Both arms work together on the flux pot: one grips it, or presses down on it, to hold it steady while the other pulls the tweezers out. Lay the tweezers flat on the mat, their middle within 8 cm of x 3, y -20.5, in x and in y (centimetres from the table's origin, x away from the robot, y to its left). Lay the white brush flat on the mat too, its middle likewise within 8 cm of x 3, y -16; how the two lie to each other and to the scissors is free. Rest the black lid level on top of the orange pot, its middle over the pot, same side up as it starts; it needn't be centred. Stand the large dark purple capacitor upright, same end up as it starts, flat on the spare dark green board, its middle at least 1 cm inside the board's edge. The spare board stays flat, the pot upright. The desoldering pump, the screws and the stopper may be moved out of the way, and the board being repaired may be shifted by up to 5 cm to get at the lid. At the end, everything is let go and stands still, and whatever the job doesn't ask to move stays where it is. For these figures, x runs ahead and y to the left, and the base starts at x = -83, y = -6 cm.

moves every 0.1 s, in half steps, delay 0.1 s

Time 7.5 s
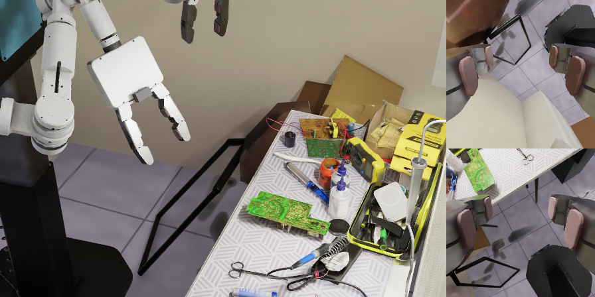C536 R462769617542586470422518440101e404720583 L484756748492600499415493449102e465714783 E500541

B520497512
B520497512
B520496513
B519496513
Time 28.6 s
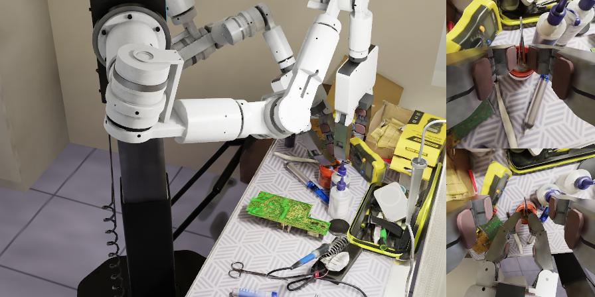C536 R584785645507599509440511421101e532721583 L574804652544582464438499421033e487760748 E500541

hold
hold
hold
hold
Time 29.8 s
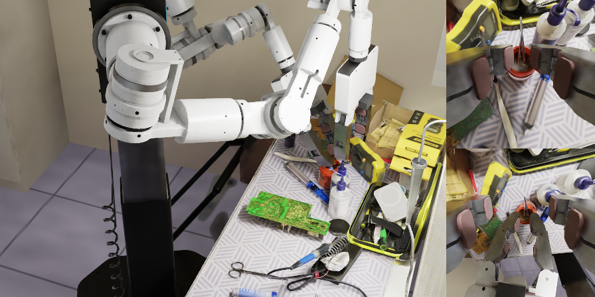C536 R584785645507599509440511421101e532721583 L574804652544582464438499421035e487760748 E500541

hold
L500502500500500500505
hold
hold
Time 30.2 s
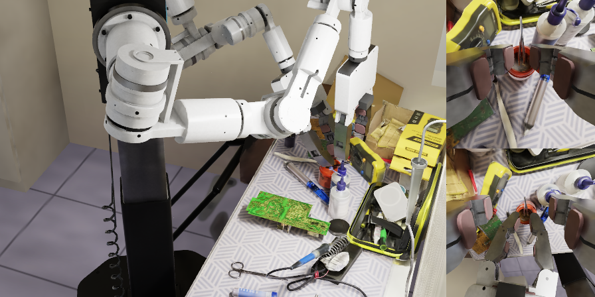C536 R584785645507599509440511421101e532721583 L574805652544582464438499421031e487760748 E500541

hold
hold
hold
hold
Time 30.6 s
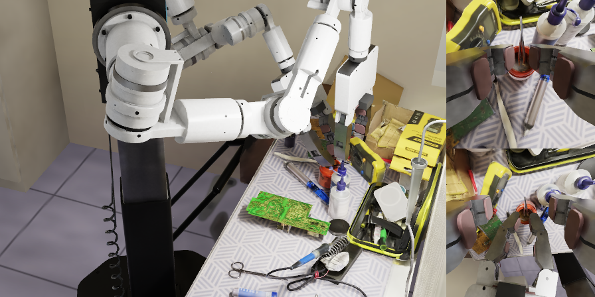C536 R584785645507599509440511421101e532721583 L574805652544582464438499421034e487760748 E500541

L500500500500500500505
hold
L500502500
L500504500
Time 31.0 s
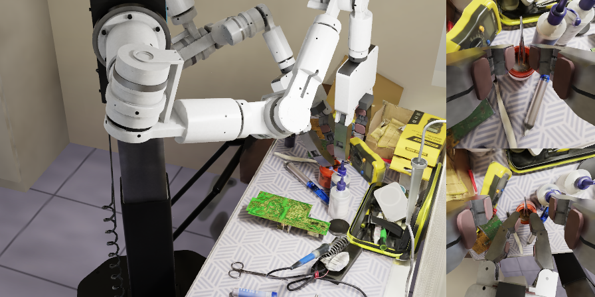C536 R584785645507599509440511421101e532721583 L574805652544582464438499421034e487760748 E500541

L500506500
L500504500e490506485
L500504500e488508482
L498506500
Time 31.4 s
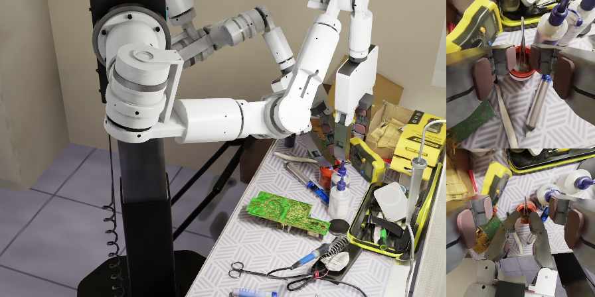C536 R584785645507599509440511421101e532721583 L575805652545582464438500422034e486761747 E500541

L500506500
L500500500
L500500500
L500500500
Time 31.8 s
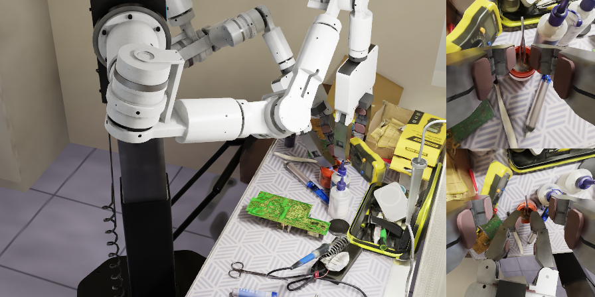C536 R584785645506599509440511421101e533721584 L575805652545582464438500422035e485761747 E500541

hold
L500498500
L500496500
L502496498
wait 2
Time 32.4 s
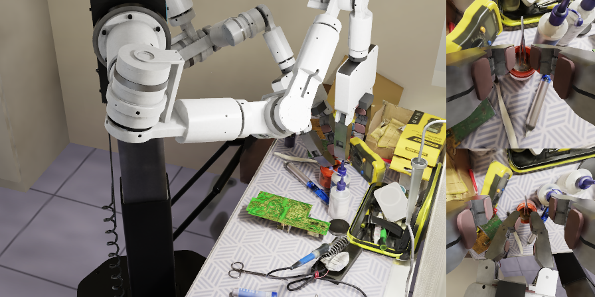C536 R584785645506599509440511421101e533721584 L575805652545582464438500421035e485761746 E500541

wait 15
R498506500498502502460
R498510500498502502460
R498512500498502502475
R498514500496502501478
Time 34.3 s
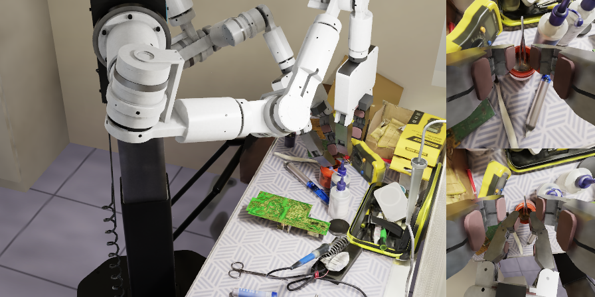C536 R584786645506600508439510421047e532721585 L575805652545582464438500421035e485761746 E500541

R498522500496500503500
R498528500
R498540500496500503500
R500550500491500505500e498490512
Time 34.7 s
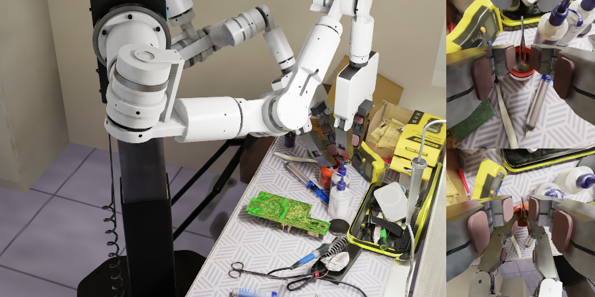C536 R584792645504600505439506421036e531721586 L575805652545582464438500421035e485761746 E500541

R498542500493500505500e499492506
R500532498
R500532500
R498532500
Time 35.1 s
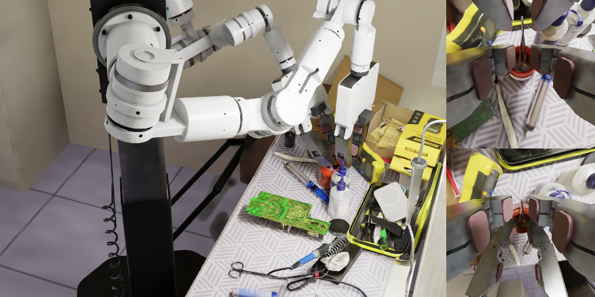C536 R584800645501600501439502421036e531720588 L575805652545582464438500421035e485761746 E500541

R498530498
R500526500
R500514500e503500490
Re505496491
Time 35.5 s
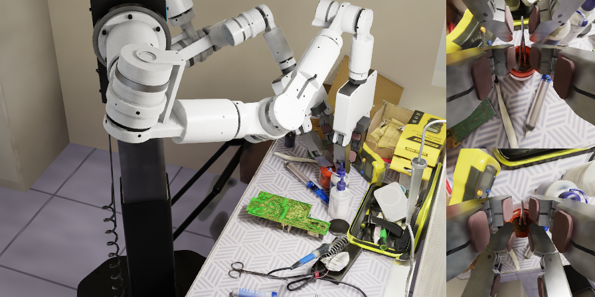C536 R583806646501600502439502421036e530723588 L575805652545582464438500421035e485761746 E500541

hold
hold
hold
hold
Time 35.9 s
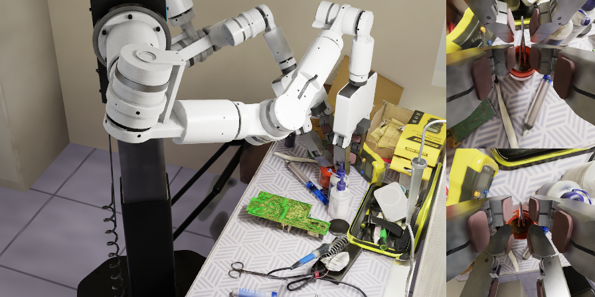C536 R583806645501600501439501421036e530723587 L575805652545582464438500421035e485761746 E500541

hold
R500502500500500500495
R500504500500500500495 L500500500
R500504500500500500495
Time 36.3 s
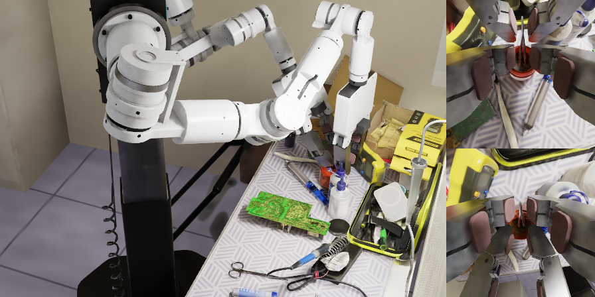C536 R583806645501600501439501421030e530723587 L575805652545582464438500421035e485761746 E500541

hold
R500500500500500500496
R500500500500500500493
hold
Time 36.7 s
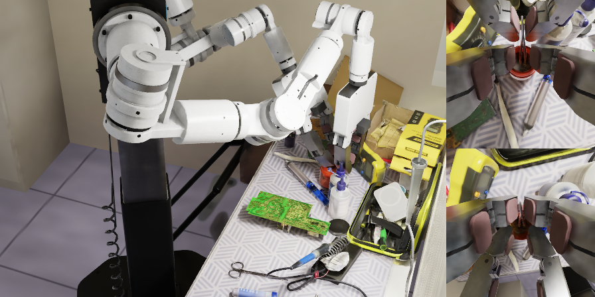C536 R584806645501600501439501421019e530723587 L575805652545582464438500421035e485761746 E500541

hold
R500502500500500500495e505494491
R500502498500500500494e508494489
R501500496 L498502500
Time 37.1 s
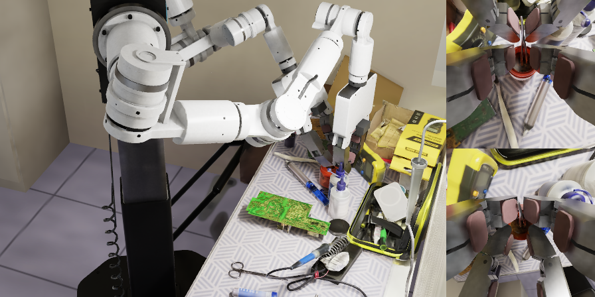C536 R583807645500600501439501421013e531723586 L575804652545582464438500421035e485761746 E500541

R500500502
hold
hold
hold
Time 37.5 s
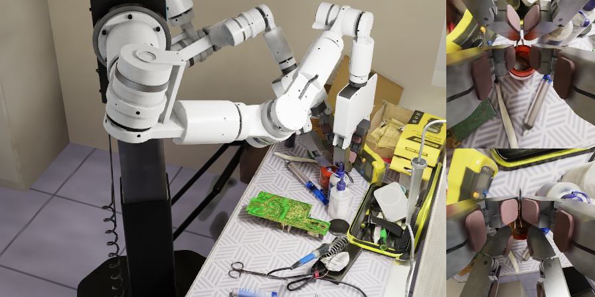C536 R583807645501600501439501421011e531722585 L575805652545582464438500421035e485761746 E500541

hold
hold
hold
hold
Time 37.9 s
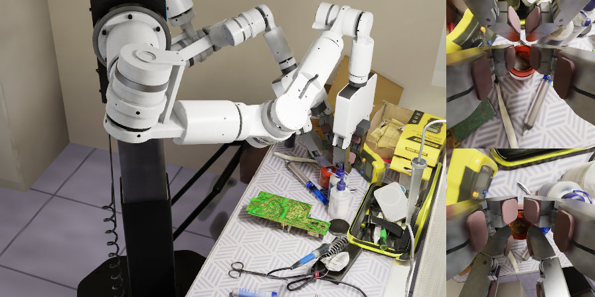C536 R583807645501600501439501421013e531722585 L575805652545582464438500421035e485761746 E500541

hold
hold
hold
hold
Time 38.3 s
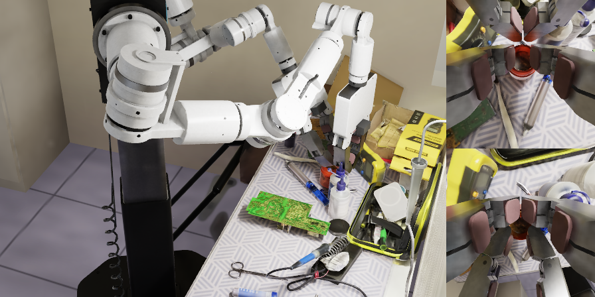C536 R583807645500600501439501421013e531722585 L575805652545582464438500421035e485761746 E500541

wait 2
R500488500 L500502500
R500476500
R502468502
R502462502
R504470499500482500522
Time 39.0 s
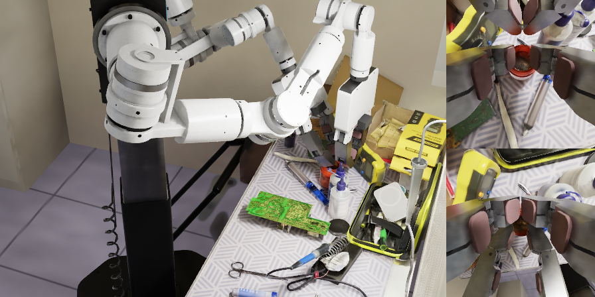C536 R584802645501600501439502421013e532720586 L575805652545582464438500421035e485761746 E500541

R502480498500464500522
R505486493500452500506
R507492491502442500500
R507496491502446500500
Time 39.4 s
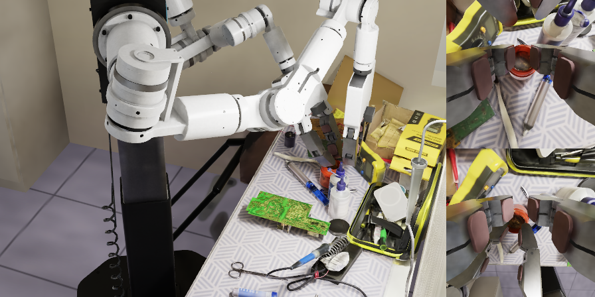C536 R585797644501600501466502406032e530720590 L575805652545582464438500421035e485761746 E500541

R506496489500452500500
R503498492500466500500
R500500498500480502500
R500500500500490502500e492502513
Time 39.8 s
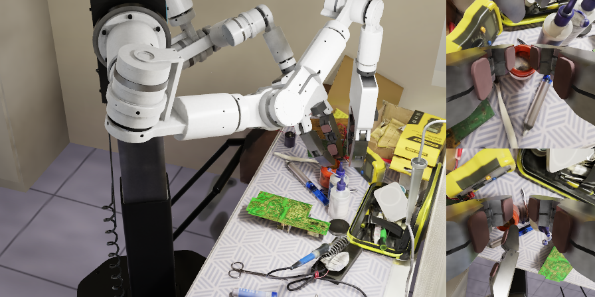C536 R587797641501600502496502400033e530721591 L575805652545582464438500421035e485761746 E500541

R497500506
hold
Re505498493
Re505498491
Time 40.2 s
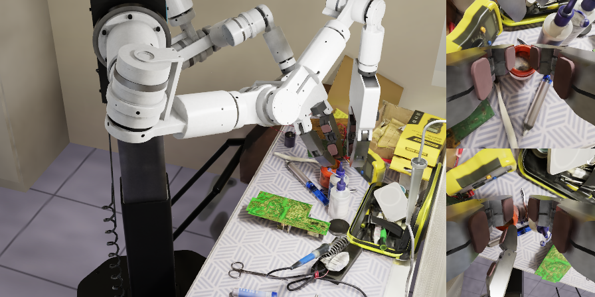C536 R587796641500600502499502400033e528721594 L575805652545582464438500421035e485761746 E500541

Re505498491
R500502500
R500504500
R502504500
R502504500e508498485
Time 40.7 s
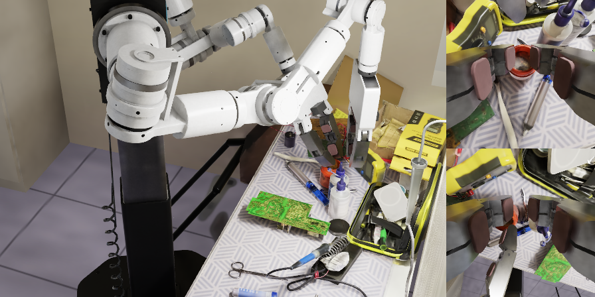C536 R587797641500600502499502400033e528721594 L575805652545582464438500421035e485761746 E500541

R500506500e511496481
R503506494
R505504495
R502504500
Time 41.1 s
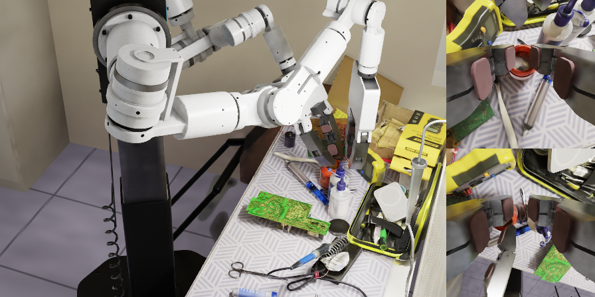C536 R587798641499600502499502400033e529721592 L575805652545582464438500421035e485761746 E500541

R502506500500498500500e508496485
R502506500e511496481
R503506494
R502504498
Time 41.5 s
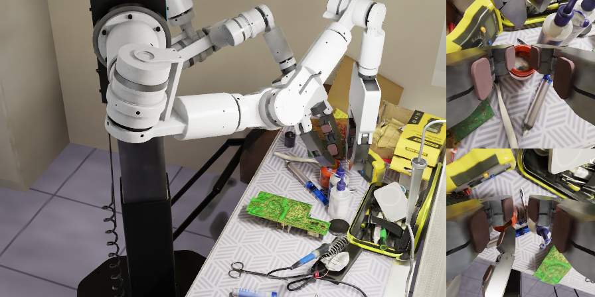C536 R587799641499600502500502400033e530721591 L575805652545582464438500421035e485761746 E500541

R502504498
R500506500
R500506500e506498487
R502506500e508496487
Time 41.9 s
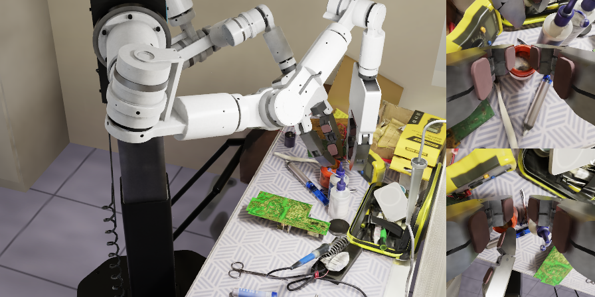C536 R587800641499600502500502400033e530721591 L575805652545582464438500421035e485761746 E500541

R505504495
R502504498
R502504498
R502504498
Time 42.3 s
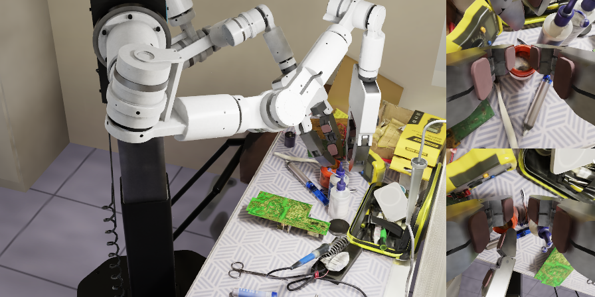C536 R587801642499600502500502400033e531720589 L575805652545582464438500421035e485761746 E500541

R500506498500498500500
R500506498
R502506500e505494491
R502504500e508492489
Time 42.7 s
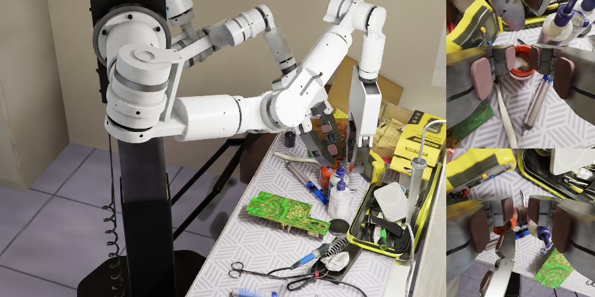C536 R587802641499600502501502400033e531721589 L575805652545582464438500421035e485761746 E500541

R501506496
R503504496
R502504498
R502504500
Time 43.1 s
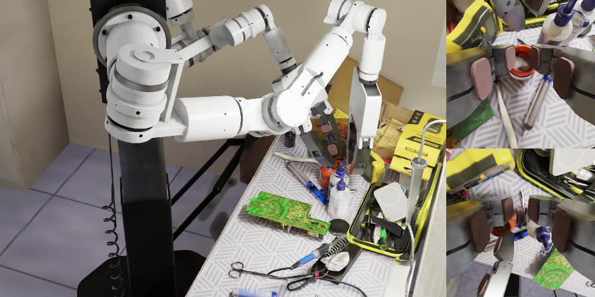C536 R588803641499600502501502400033e531720587 L575805652545582464438500421035e485761746 E500541

R502504500
R500506500
R500506498
R500504500e505492495
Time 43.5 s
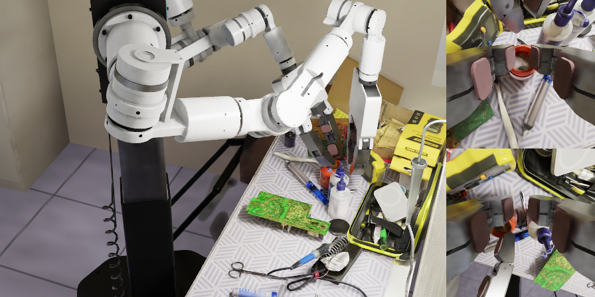C536 R588803641499600502501502400033e531720587 L575805652545582464438500421035e485761746 E500541

R500504500e505490495
R504506497
R502506498
R500504498500500502500
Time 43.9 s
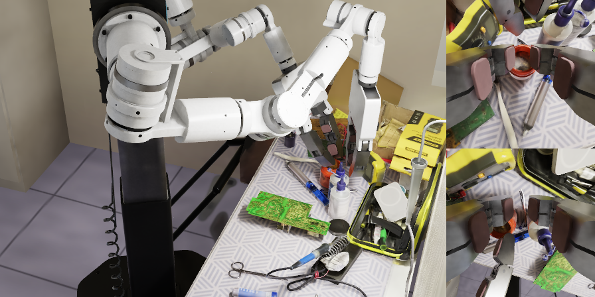C536 R587805641499600502501502400033e532720586 L575805652545582464438500421035e485761746 E500541

R502504500
R502506500
R500504500
R500504500
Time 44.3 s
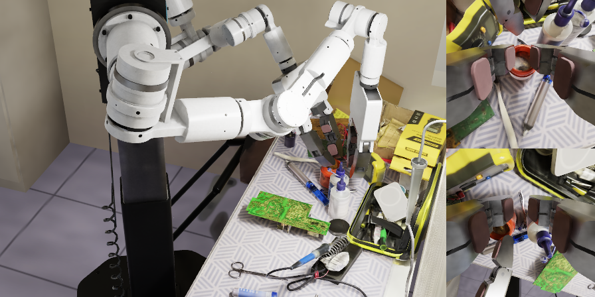C536 R588806641499600502501502400033e532720586 L575805652545582464438500421035e485761746 E500541

R500504500
R502506500
R502504498e505492495
R500504498e505492493
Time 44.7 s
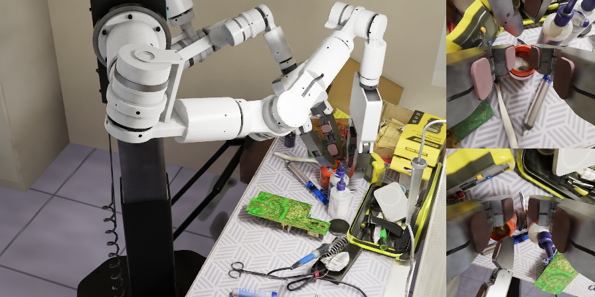C536 R587807641498600502501502400033e532720586 L575805652545582464438500421035e485761746 E500541

R502504498
R502504498
R500504498
R500506500
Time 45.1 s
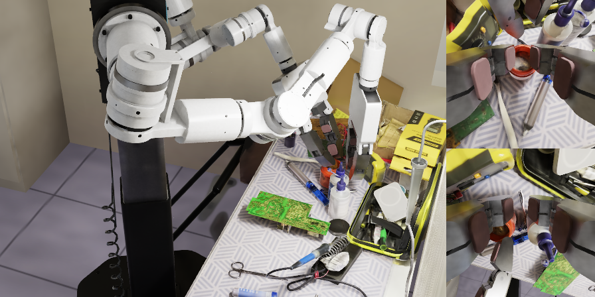C536 R588808641499600501501501400033e532720585 L575805652545582464438500421035e485761746 E500541

R502506500
R502504500e502490502
R500504500500500502500
R503504496
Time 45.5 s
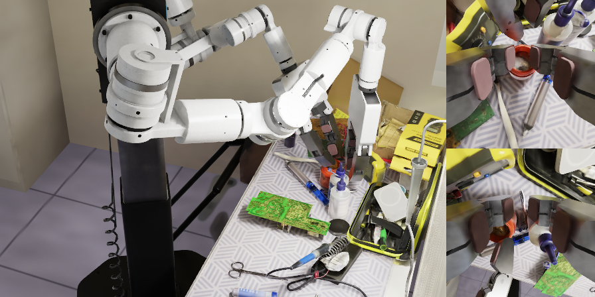C536 R587809641498600502501502400033e532720585 L575805652545582464438500421035e485761746 E500541

R502504498
R502506500
R500506500
R500504500
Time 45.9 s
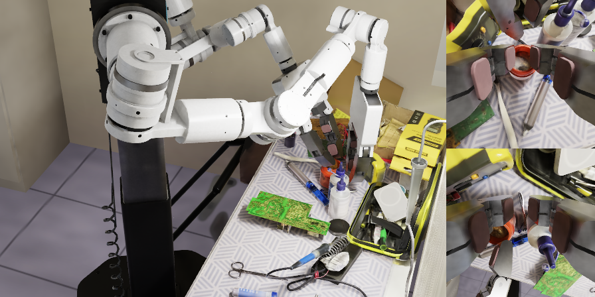C536 R588809641498600502501502400033e532720585 L575805652545582464438500421035e485761746 E500541

R500504500
R502506500
R502506500
R500504500
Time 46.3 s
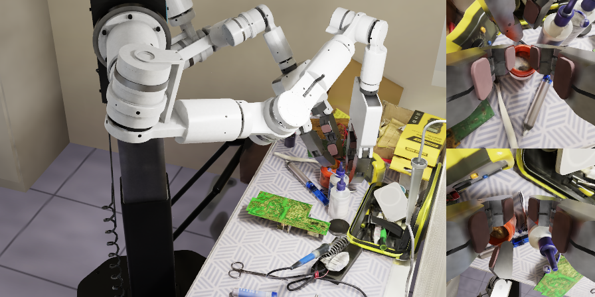C536 R588810641498600502501502400033e532720585 L575805652545582464438500421035e485761746 E500541

R500504500
R500504500e504490499
R502504498e504490499
R505504495
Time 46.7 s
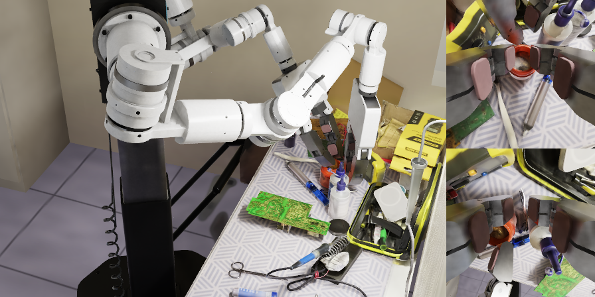C536 R587812641497600502501502400033e532720585 L575805652545582464438500421035e485761746 E500541

R502504500
R502506500500500502500
R500504498
R500504498
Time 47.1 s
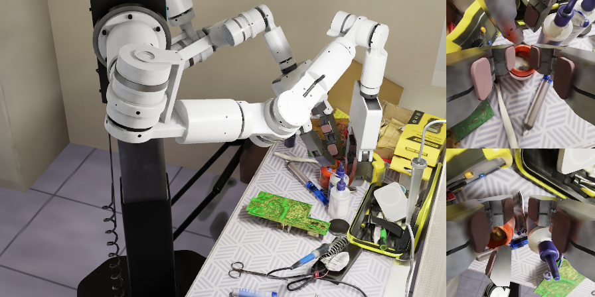C536 R588813640497600501501501400033e532720585 L575805652545582464438500421035e485761746 E500541

R502506500
R502504500 L500502500
R502504498
R500506500
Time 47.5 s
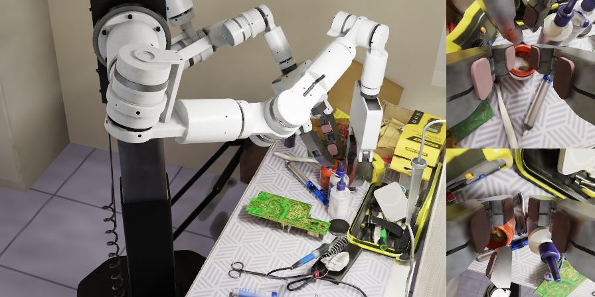C536 R588813641497600502501502400033e532720585 L575805652545582464438500421035e485761746 E500541

R500506500
R500504500
R500504500
R502504500
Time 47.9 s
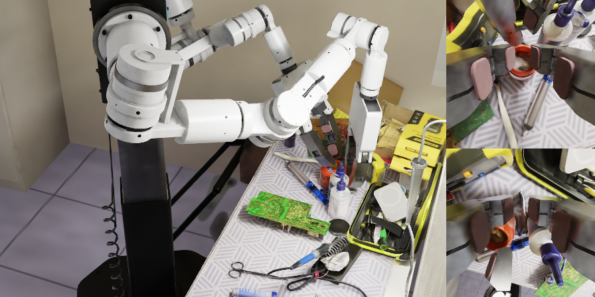C536 R587814641497600502501502400033e532720585 L575805652545582464438500421035e485761746 E500541

R502504498
R500504498
R500506500
R502506500e504490501
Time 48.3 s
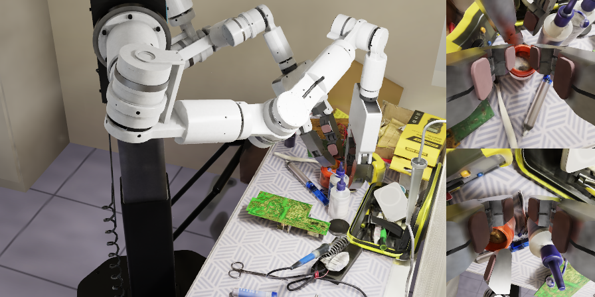C536 R587815641497600502501502400033e532720585 L575805652545582464438500421035e485761746 E500541

R502504500e504490501
R503504496
R500506498500500502500
R500506498
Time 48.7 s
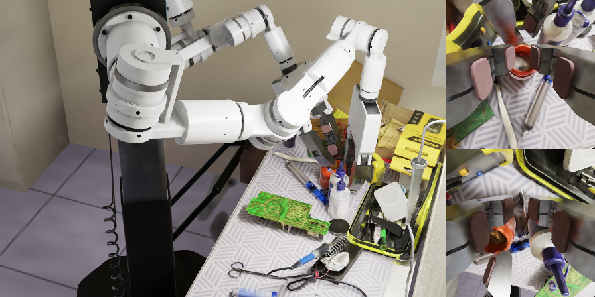C536 R587817641496600502501502400033e532720585 L575805652545582464438500421035e485761746 E500541

R502504498
R502504502
R500504502 L500500500
R500504500
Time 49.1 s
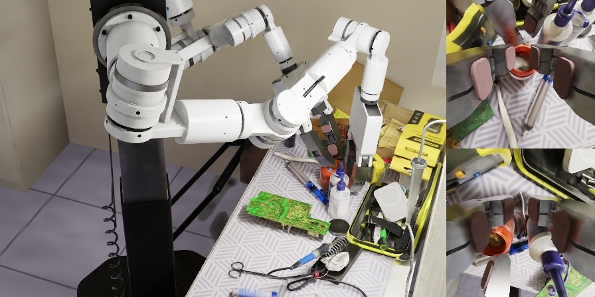C536 R588817641496600501501501400033e532720585 L575805652545582464438500421035e485761746 E500541

R502504498
R502506500
R500504500
R500504500
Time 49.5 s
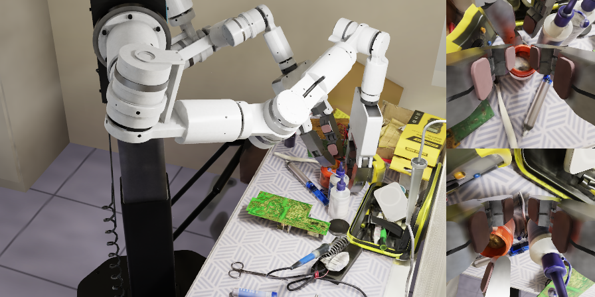C536 R588818641496600501501502400033e532720585 L575805652545582464438500421035e485761746 E500541

R500506500
R500504500
R500504498
R502504498
